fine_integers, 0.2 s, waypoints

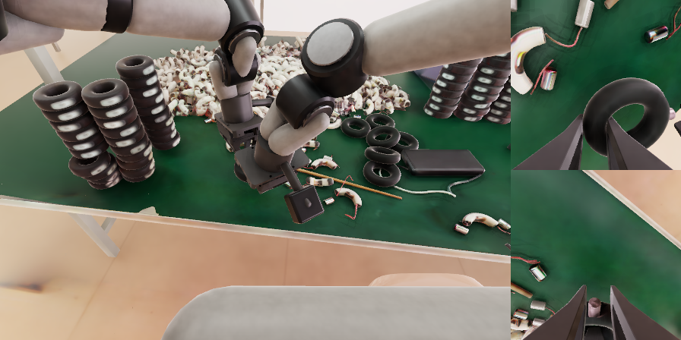R 361 42 54, 19 10 -98, -48 88 0, 19. L 440 81 49, -20 -12 -97, -86 -46 23, 18. Base. Camera 61 59 407, 69 0 -72, 0 -100 0
36119,4225,5366,-7245,28387,732,1937,43997,8070,4921,25133,-14993,-1593,1838,0,0,0

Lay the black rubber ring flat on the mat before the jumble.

35993,4192,5454,-7232,28353,724,282,44001,8072,4924,25146,-15005,-1576,1184,0,0,2
